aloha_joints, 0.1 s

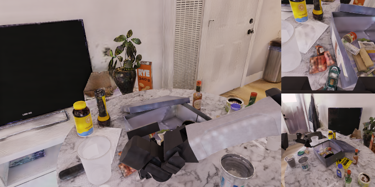R joints 41 149 123 -33 52 46, 505 294 93, 76 -37 -53, -39 -92 9, 25. Camera 181 599 586, 66 -60 -45, -69 -72 -4
[0.721, 2.594, 2.142, -0.569, 0.899, 0.799, 0.34]

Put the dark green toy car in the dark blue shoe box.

[0.666, 2.391, 2.040, -0.455, 0.772, 0.621, 0.00]
